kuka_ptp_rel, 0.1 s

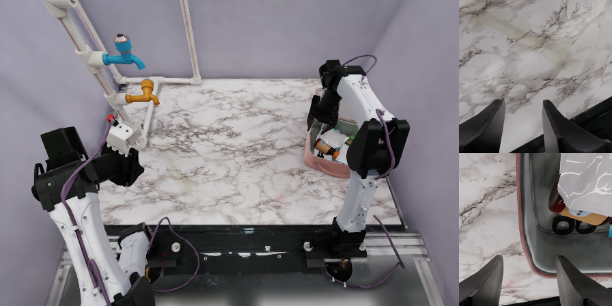R joints 2 120 111 -75 3 22, 396 -284 130, 9 -4 -99, -35 -94 0, 45. L joints 25 48 68 -75 39 42, 181 298 264, 66 -37 -65, -49 -87 0, 32. Camera -110 44 852, 49 -1 -87, -1 -100 0

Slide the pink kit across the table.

R: PTP_REL {A1 0.13, A2 -0.48, A3 -2.74, A4 2.43, A5 0.00, A6 0.07}
L: GRIP(31.1)
